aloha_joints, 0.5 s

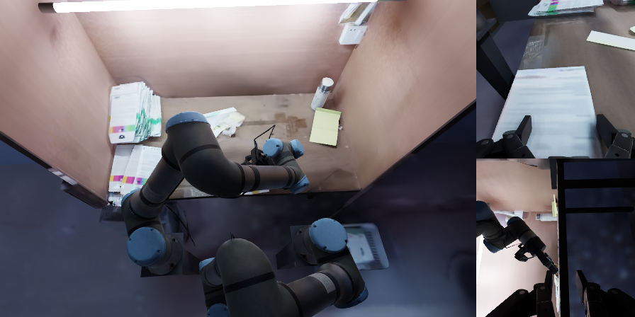R joints 192 -43 117 -72 -145 -88, 26 -35 -4, 91 -42 0, 0 0 -100, 35. L joints 21 -52 93 -83 -78 -164, 334 -30 9, -4 77 -64, 100 0 -6, 88. Camera -141 9 1068, 47 -3 -88, -6 -100 0
[0.361, -0.905, 1.620, -1.452, -1.353, -2.856, 1.00, 3.359, -0.755, 2.044, -1.258, -2.523, -1.544, 0.40]

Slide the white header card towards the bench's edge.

[0.314, -0.940, 1.677, -1.470, -1.388, -2.888, 1.00, 3.359, -0.755, 2.044, -1.258, -2.523, -1.544, 0.41]
